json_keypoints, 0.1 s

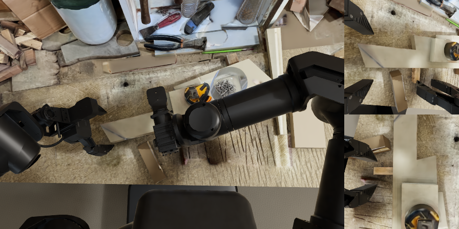R 256 36 73, 1 1 -100, 27 -96 -1, 62. L 294 241 81, 11 -40 -91, -96 -30 2, 108. Camera 152 7 854, 25 4 -97, 2 -100 -4
{"right": {"points": [255.4, 34.8, 192.6, 245.2, 75.3, 72.9, 267.0, -3.7, 72.3]}, "left": {"points": [281.2, 288.7, 190.3, 232.8, 221.8, 82.4, 354.8, 259.6, 79.8]}}

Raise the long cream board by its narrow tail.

{"right": {"points": [256.3, 36.7, 191.8, 246.8, 77.2, 72.0, 267.4, -2.2, 71.6]}, "left": {"points": [282.4, 291.5, 189.6, 234.3, 225.2, 81.0, 356.5, 262.4, 79.4]}}
